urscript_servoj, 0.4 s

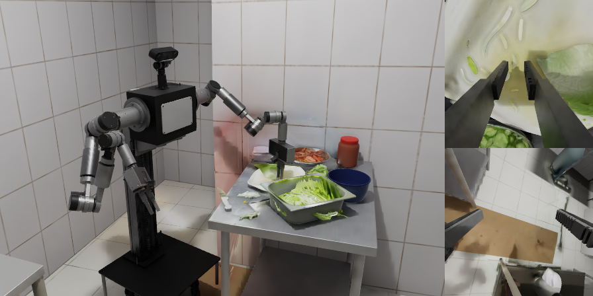R joints 118 -58 -72 -141 44 132 -19, 402 -414 118, 59 -4 -80, 46 -80 38, 92. L joints -142 -81 138 -78 -44 108 72, 587 281 50, 0 0 -100, -88 48 0, 20. Torso joints 651. Base. Camera 1371 -1352 851, -54 77 -34, 82 57 0
servoj([2.0583, -1.0066, -1.2616, -2.4658, 0.7758, 2.3089, -0.3266]) # right
rq_move(0) # right
servoj([-2.4771, -1.4153, 2.4167, -1.3685, -0.7598, 1.8924, 1.2488]) # left
rq_move(200) # left
set_torso([0.651])
set_base([0.000, 0.000, 0.0000])

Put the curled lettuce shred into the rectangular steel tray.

servoj([-2.4710, -1.4217, 2.4244, -1.3365, -0.7460, 1.8703, 1.2546]) # left
rq_move(201) # left
set_base([0.000, 0.000, -0.0012])
